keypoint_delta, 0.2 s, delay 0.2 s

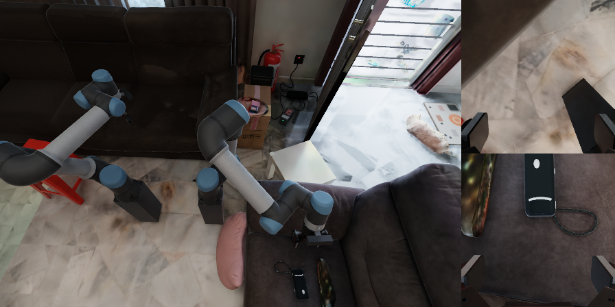R 327 1012 162, 1 93 -36, -100 0 -3, 85. L -601 958 831, 0 100 -3, 71 -2 -71, 85. Camera 1698, 0 85 53, 100 0 0

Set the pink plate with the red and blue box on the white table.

R500418576495499494504500499 L500500500503500497497500503
